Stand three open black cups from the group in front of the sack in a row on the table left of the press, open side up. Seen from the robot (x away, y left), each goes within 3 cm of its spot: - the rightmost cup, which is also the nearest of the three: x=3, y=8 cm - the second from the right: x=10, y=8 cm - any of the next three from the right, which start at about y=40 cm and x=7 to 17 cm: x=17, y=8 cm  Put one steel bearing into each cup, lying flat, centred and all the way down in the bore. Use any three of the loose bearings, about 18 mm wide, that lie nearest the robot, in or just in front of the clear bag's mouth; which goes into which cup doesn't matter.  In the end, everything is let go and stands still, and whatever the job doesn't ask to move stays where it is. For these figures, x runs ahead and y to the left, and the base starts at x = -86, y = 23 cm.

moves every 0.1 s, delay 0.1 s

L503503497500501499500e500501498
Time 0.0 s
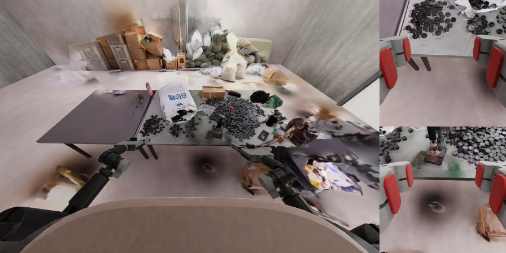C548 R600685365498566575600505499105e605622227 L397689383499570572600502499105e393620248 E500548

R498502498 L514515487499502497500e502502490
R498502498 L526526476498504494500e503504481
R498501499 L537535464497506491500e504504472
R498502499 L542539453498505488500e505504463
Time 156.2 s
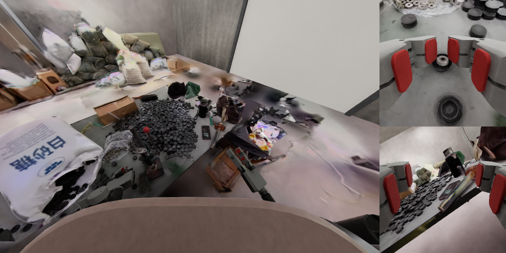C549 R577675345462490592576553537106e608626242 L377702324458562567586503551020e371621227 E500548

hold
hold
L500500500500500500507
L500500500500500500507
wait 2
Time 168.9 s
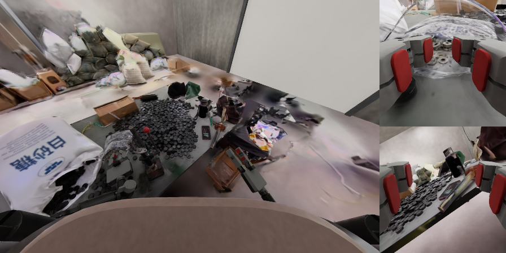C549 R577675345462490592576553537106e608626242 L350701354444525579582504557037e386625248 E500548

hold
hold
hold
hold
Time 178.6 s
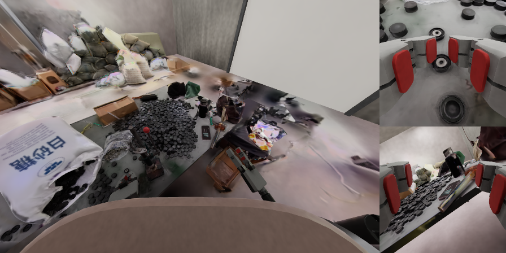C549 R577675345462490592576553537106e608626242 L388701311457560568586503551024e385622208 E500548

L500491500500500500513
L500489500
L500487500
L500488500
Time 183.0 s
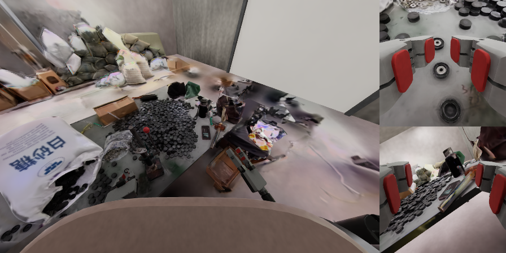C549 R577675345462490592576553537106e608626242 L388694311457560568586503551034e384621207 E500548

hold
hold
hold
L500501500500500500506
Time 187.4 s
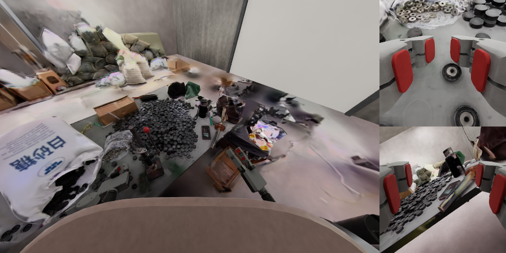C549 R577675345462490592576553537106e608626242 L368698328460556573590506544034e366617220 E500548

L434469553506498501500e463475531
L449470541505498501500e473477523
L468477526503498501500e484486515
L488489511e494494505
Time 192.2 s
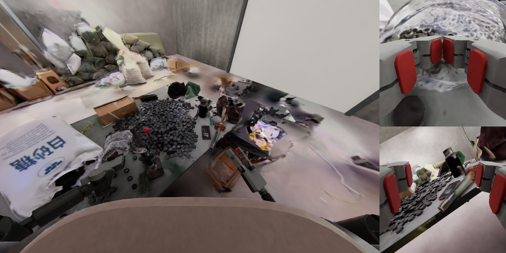C549 R577675345462490592576553537106e608626242 L347703358457549576588504547013e365617239 E500548

L507501505
L505500503
L504500502
L502495501
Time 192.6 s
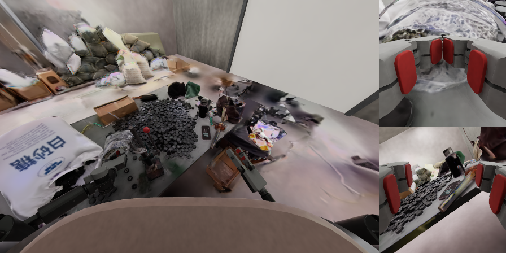C549 R577675345462490592576553537106e608626242 L349703360457549576588504547013e366618241 E500548

L500488500
L500491499
L500494498501500501500
L500495497503500502500
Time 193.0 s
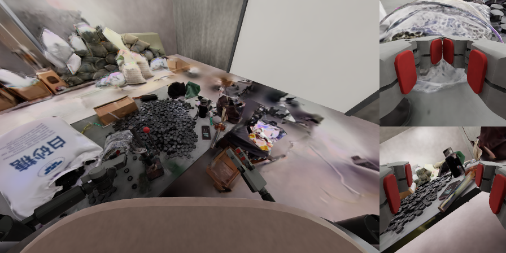C549 R577675345462490592576553537106e608626242 L350700359457549576588504547013e365618240 E500548

L499497496505500502500
L500499495505500503500
L500500494504500503500
L500500495504500502500
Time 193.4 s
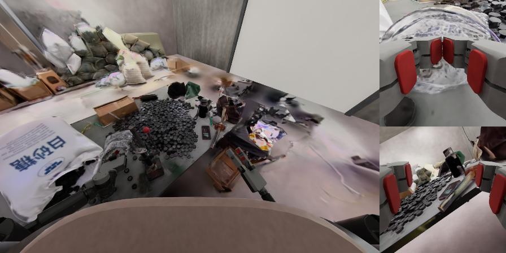C549 R577675345462490592576553537106e608626242 L350698358456542579588504547013e368620237 E500548

L500500497503500501500
L501500497503500501500
L499499497503500502500
L500501496503500502500
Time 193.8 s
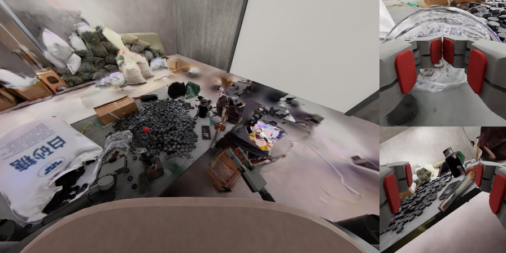C549 R577675345462490592576553537106e608626242 L350698357455536581588503547013e371621235 E500548

L500500498
L500500499501500501500
L499499498502500501500
L500499497503500502500
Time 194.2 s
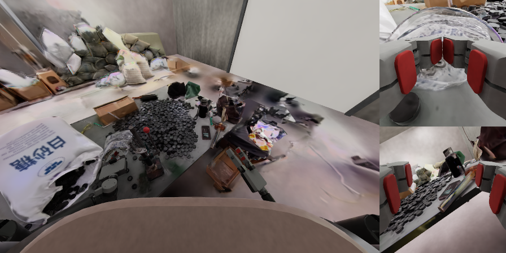C549 R577675345462490592576553537106e608626242 L350698356454533583588504547013e374622234 E500548

L500500498
L500500498502500501500
L500499498503500501500
L501500498503500502500
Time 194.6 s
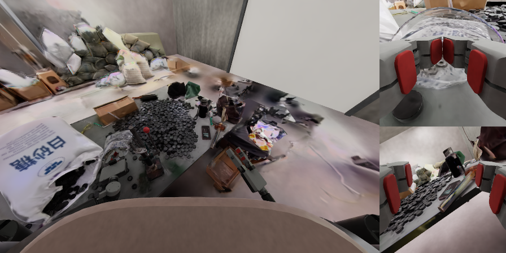C549 R577675345462490592576553537106e608626242 L349697355453529584588504548013e376623234 E500548

L500500498503500502500
L500500498502500500523
L500500498501500500523
L500501499500500500507
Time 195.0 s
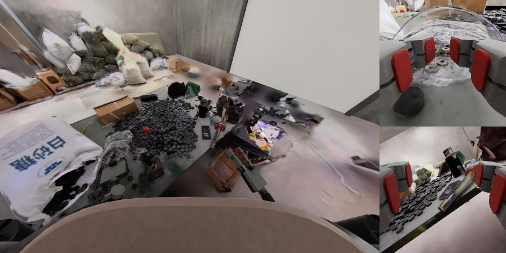C549 R577675345462490592576553537106e608626242 L349697354453525585588504548033e379624235 E500548

L501501499
hold
L500500500500500500506
hold
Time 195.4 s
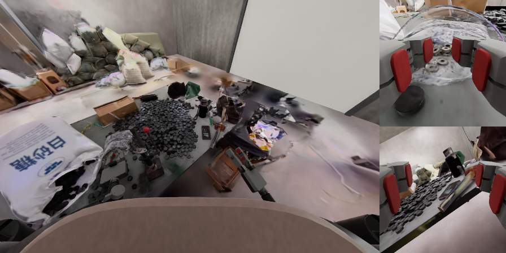C549 R577675345462490592576553537106e608626242 L350698353453525585588504548036e379624235 E500548

hold
hold
hold
hold
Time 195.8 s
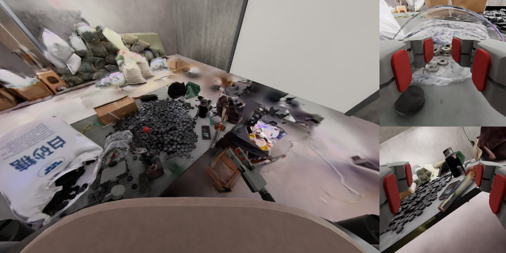C549 R577675345462490592576553537106e608626242 L350698353453525585588504548036e379624235 E500548

hold
hold
hold
hold
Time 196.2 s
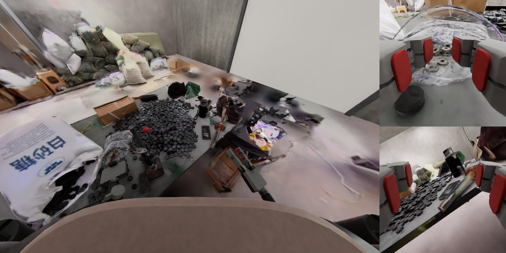C549 R577675345462490592576553537106e608626242 L350698353453525585588504548037e379624235 E500548

hold
hold
L500500500500500500505
hold
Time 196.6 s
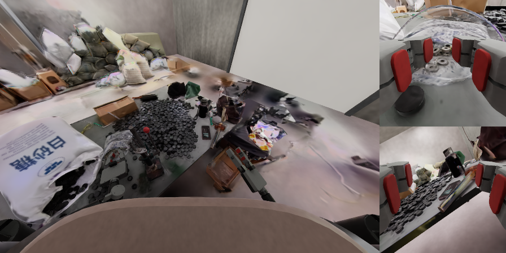C549 R577675345462490592576553537106e608626242 L350697353453525585588504548037e379624235 E500548

hold
hold
L500500500500500500505
hold
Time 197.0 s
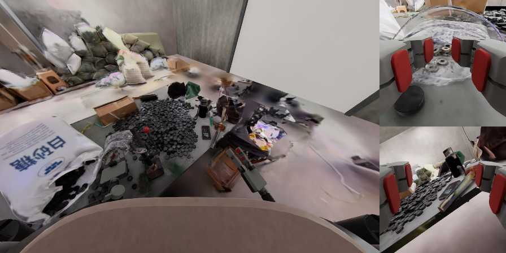C549 R577675345462490592576553537106e608626242 L350697353453525585588504548036e379624235 E500548

L498503502e503501505
L496508507e507502513
L494510511500500500506e509502520
L495507509e508501517
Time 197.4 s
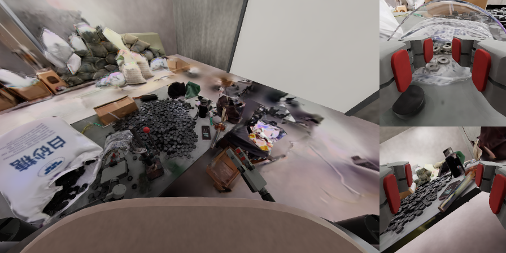C549 R577675345462490592576553537106e608626242 L348700355452525584588504548037e380625237 E500548

L498503505e505501509
hold
hold
hold
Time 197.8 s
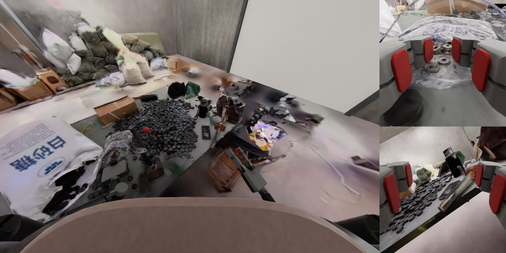C549 R577675345462490592576553537106e608626242 L347701356452525584588504548036e382625241 E500548

hold
hold
hold
hold
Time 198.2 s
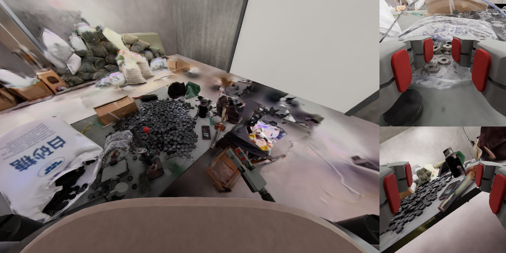C549 R577675345462490592576553537106e608626242 L347701356452525584588504548036e382625241 E500548

L501501500
L501502501
L501502501500500500506
L500502501
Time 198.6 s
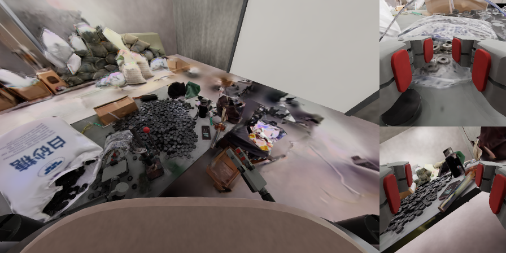C549 R577675345462490592576553537106e608626242 L347702357452525584588504548037e382625241 E500548

L501502501
L501502501
L501503501
L500503501
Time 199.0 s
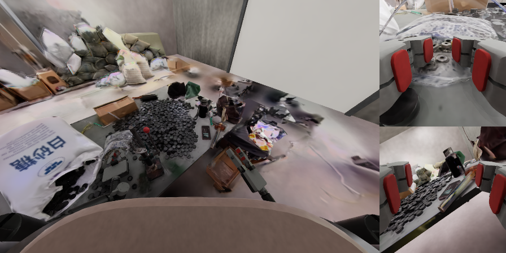C549 R577675345462490592576553537106e608626242 L348703357453525584588504548037e383625243 E500548

L500503501
hold
L501502500
L501502500
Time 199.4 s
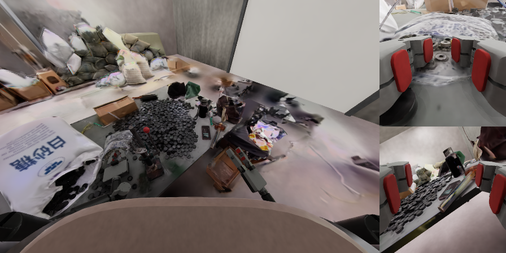C549 R577675345462490592576553537106e608626242 L348703358453525584588504548035e385625244 E500548

hold
hold
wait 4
L500501500500500500487
L500501500500500500487
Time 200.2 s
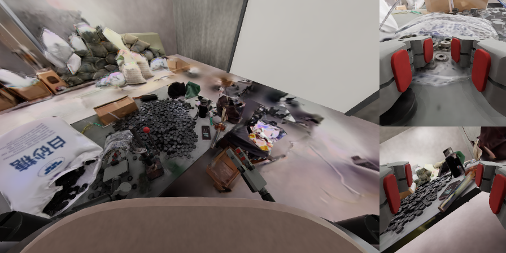C549 R577675345462490592576553537106e608626242 L348703357452524584587504548029e385625245 E500548

hold
L500501500500500500505
hold
L500500500
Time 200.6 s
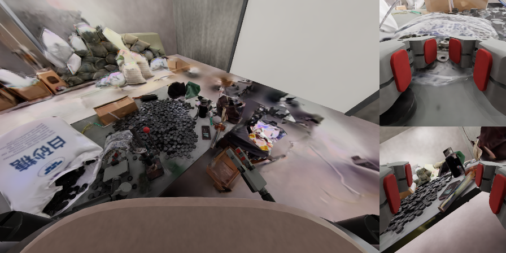C549 R577675345462490592576553537106e608626242 L348703358452524584587504548020e385625244 E500548

L500494499
L501488499
L500486498
L500487498
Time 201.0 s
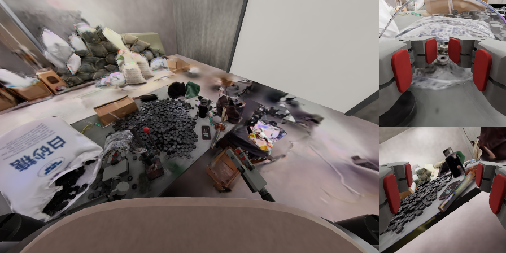C549 R577675345462490592576553537106e608626242 L348700357452525584587504548021e382625241 E500548

L499491499
L500491498
L502488497
L502488495
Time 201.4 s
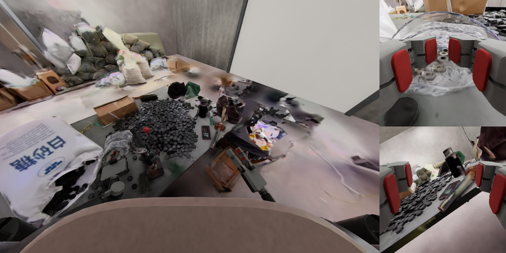C549 R577675345462490592576553537106e608626242 L349696357453525585588504548021e379624237 E500548

L501488496
L501492497
L500497498
hold
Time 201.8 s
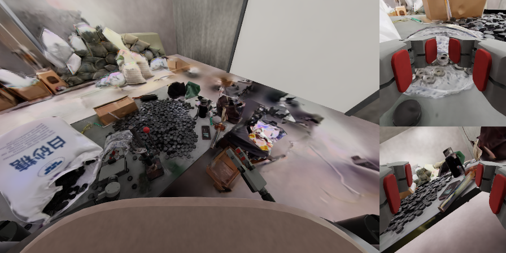C549 R577675345462490592576553537106e608626242 L350692356453525585588504548021e375623233 E500548

hold
hold
L505502497500501501500e501501498
L520506487497504501500e499500488
L539510473494508500500e494497475
